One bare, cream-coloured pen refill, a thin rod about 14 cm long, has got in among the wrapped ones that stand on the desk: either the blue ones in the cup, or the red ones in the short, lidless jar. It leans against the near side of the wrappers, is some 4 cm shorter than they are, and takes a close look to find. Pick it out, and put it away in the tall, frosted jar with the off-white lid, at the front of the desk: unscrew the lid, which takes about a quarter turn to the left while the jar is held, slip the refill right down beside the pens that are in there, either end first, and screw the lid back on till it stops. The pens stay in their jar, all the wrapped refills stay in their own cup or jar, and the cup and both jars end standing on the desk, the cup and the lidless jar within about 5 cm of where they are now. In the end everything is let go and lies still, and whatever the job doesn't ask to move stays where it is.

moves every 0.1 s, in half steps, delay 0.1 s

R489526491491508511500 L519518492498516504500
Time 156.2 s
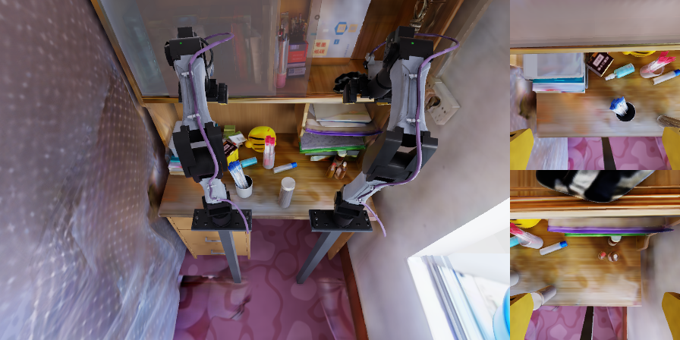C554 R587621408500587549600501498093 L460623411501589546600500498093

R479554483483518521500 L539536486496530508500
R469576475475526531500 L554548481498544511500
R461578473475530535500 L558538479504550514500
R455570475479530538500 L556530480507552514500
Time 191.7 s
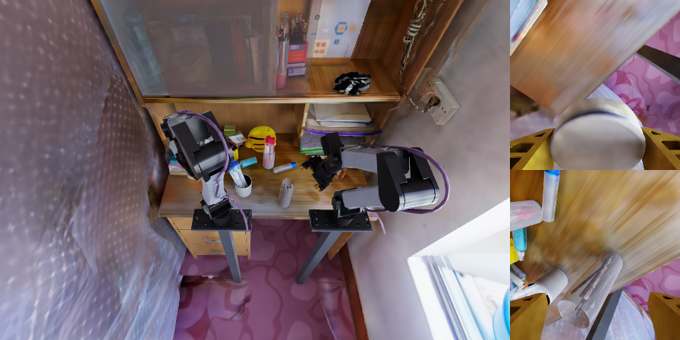C554 R555698385469591528556541428073 L441684381500600499569499427056

R471492503482504545500 L561502498
R469488511489504541500 L585502494504500495500
R469488518493506540500 L595504488506496494500
R472490523493508540500 L596504485506490491500
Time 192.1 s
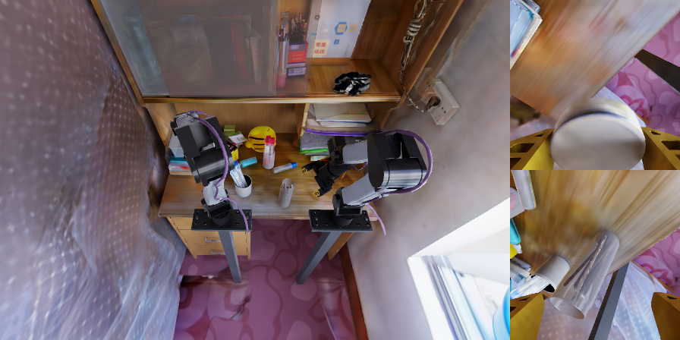C554 R554701381455588516544537418077 L449683382499600500565501424056

R473490525495510539500 L596506485505488489500
R474492526494512538505 L596506485504486488500
R474492526494512538505 L596508485504486488500
R476494525492514539500 L594508486504486488500
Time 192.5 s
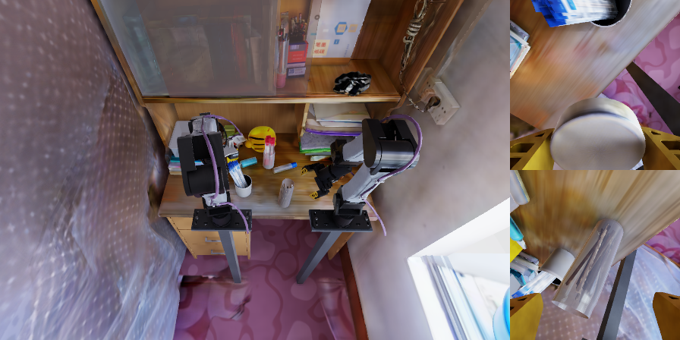C554 R552704381444582511534535413080 L464683381501600503564502423056

R479494526490516540500 L594508486505484489500
R478492529490516540500 L593508489505484489500
R480492528490516540500 L591508493505484489500
R480492528489516538505 L590512498507482488500
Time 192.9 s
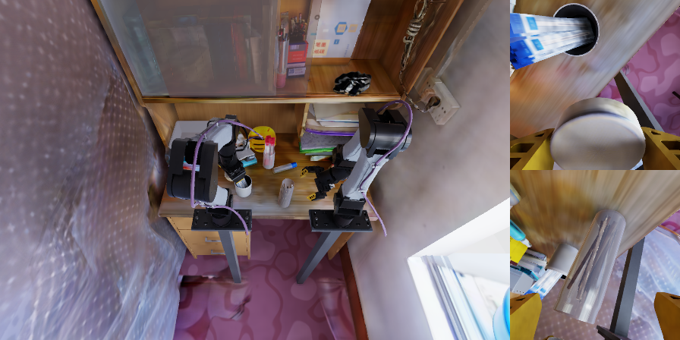C554 R550708381434575508522530407081 L479684379503600504563501422056

R482494527489518538505 L591514504508482487500
R482494527488518539500 L593518506508482487500
R482496524488518539500 L592522509508482487500
R482496524486518540500 L594524512511482488500
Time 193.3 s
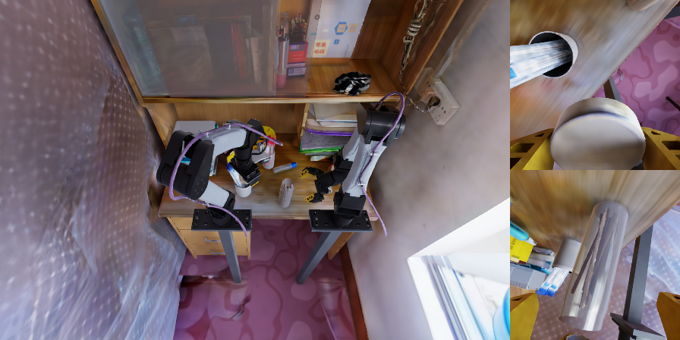C554 R549711381424565507510522403085 L494686376505600504563500423056

R484496523488520539500 L595522517513484487500
R484496523486520540505 L597522520515484486500
R485494522485520539505 L599520523515486486500
R485494522485520539500 L600516528516486485500
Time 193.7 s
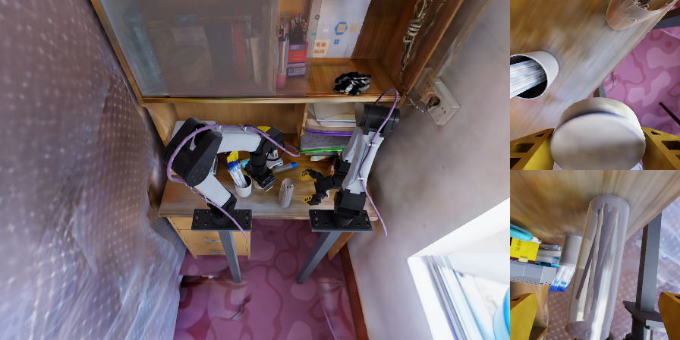C554 R548714382418556507501515401089 L505690373506600503565499424056

R489488519490516533500 L581506533519488485500
R489488517491514530500 L574500535519488485500
R489486517492514527500 L566498535517490486500
R491488515489514527500 L564500532516492487500
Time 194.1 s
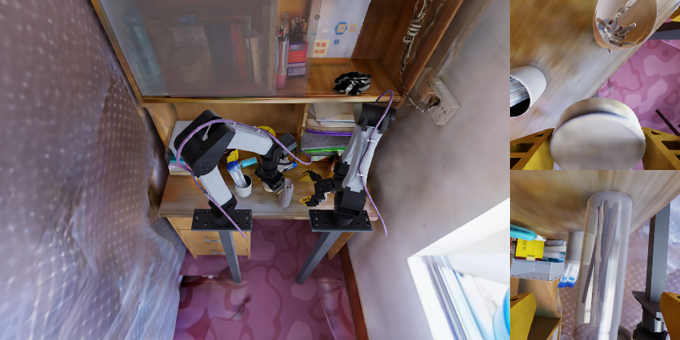C554 R547717383413548509494508401090 L516693373507600506567500425056

R492486513490512525500 L559500528516494487500
R493486514491512523500 L552498528515494486500
R493484512491512523500 L549496527513494487500
R492484510493510522500 L546496527514494488500
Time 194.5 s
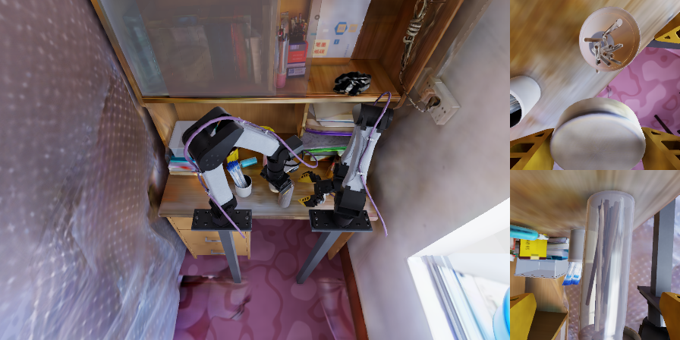C554 R546718383411544510491505400090 L520694374508599507567500426056

R493484512493510522500 L545496525512496490500
R493484512492510520500 L543496525512496490500
R495484511492510520500 L541496526512496490500
R495484511493510519500 L535494525512498490500
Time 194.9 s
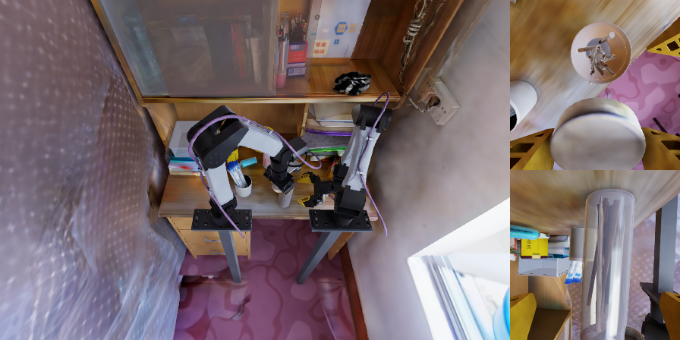C554 R546718383410542510490503401090 L523695374509599508568500427056

R495482511494510516500 L533494524512498490500
R495482511494508516500 L528492525512498490500
R496480508494508516500 L526492526511498491500
R494480506494508516500 L525492524511498491500
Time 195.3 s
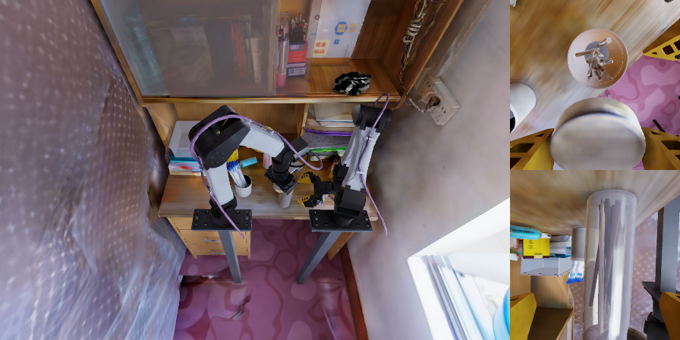C554 R546718383409541511489502401090 L524695374509599509568500427056

R495482503493506514500 L525492524511498491500
R496486501493504512500 L520494520509498492500
R496492498493502507500 L514496515507498493500
R498496497495502503500 L508498509
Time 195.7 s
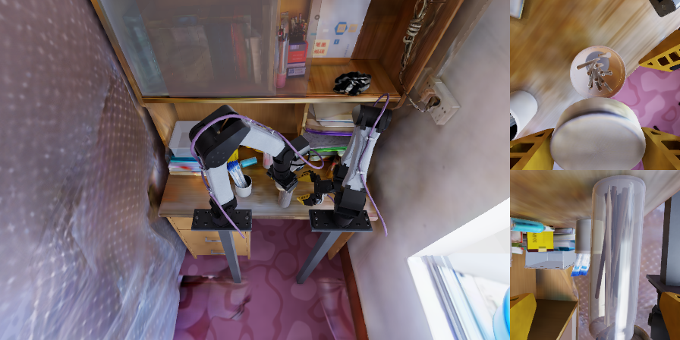C554 R545717385408536513486501401090 L527695376512598512569501427056

R498498494 L505500504
R499500496
hold
L496502498
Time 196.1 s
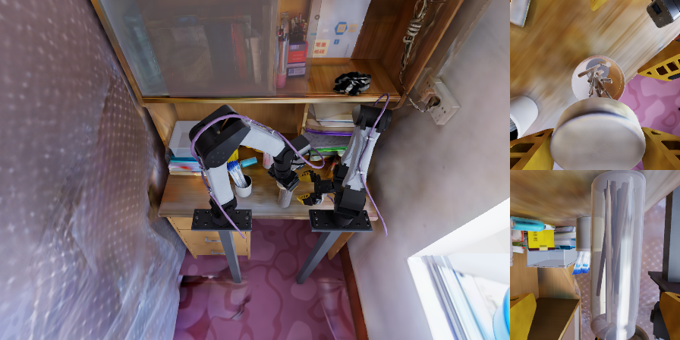C554 R545716385407535514485499401090 L528694377514598514569501428056

L496502498
L496502498
L496502498
L498502497
L496502498
L496502498
R481506496502486499500 L499504498498500501490
R460512490500474500500 L499504498
R442516485500464500500 L500508500
R435518485500460500500 L504510502
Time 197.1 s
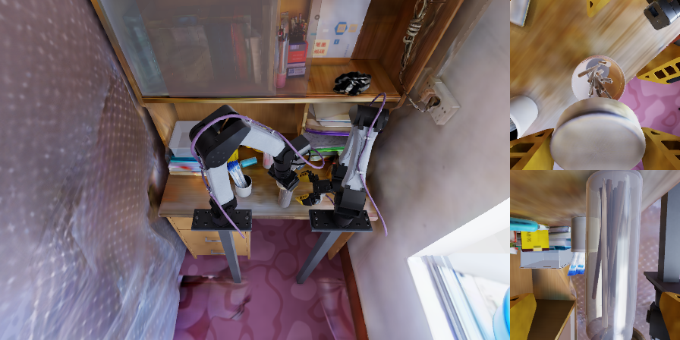C554 R541717383406535504495499400090 L528695377514598514569501428056

R447514489500468500500 L508512504
R457512493500474500500 L510514508
R468510495500480500500 L513512508
R474508493498484501500 L514510510
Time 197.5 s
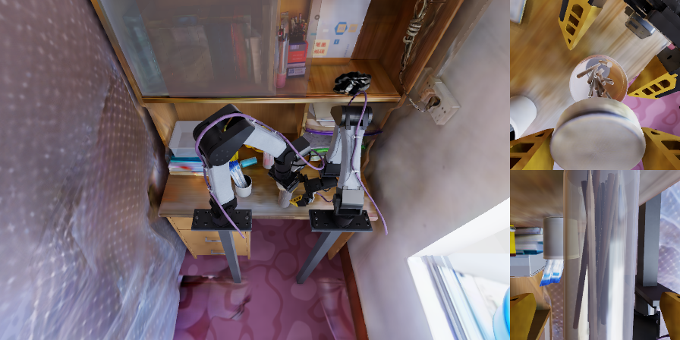C554 R534719382407535491510500400090 L528697377512598513569501428056

R481506493497488499500 L514506510
R486504493497492499500 L514504510
R488504493497494499492 L513500508
R491504494498496501492 L512498507
